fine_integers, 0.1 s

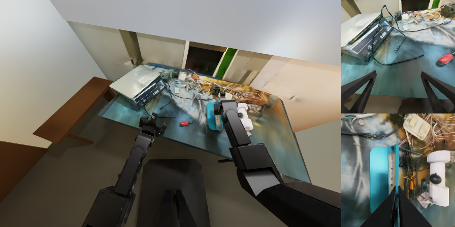R 543 -309 96, 36 -30 -88, -13 -95 27, 4. L 467 111 109, 83 -16 -54, -30 -94 -17, 99. Base. Camera 218 24 632, 50 -1 -87, -1 -100 0
54271,-30933,9570,27920,-1134,5491,441,46740,11060,10919,-26964,5511,-15025,9899,0,0,0

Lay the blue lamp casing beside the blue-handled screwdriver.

54266,-30974,9037,27919,-1122,5512,0,46740,11061,10918,-26972,5522,-15017,9888,-3,-3,-3
